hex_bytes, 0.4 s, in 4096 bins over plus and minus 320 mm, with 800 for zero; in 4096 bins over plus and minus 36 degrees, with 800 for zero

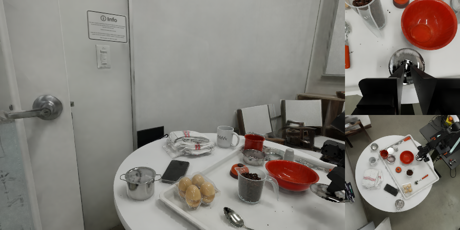R 448 328 493, -26 91 32, 77 0 64, 11. Camera 419, 0 25 97, 100 -2 0

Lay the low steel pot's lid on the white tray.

7D380486A800800800F2F
